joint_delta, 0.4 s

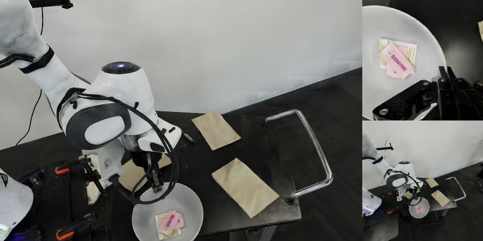R joints -23 9 5 -154 -34 164 13, 393 -116 60, 0 -14 -99, 0 99 -14, 4. Camera 361 -481 632, 22 69 -69, 93 -37 -7

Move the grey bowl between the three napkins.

R505478533512552464484496
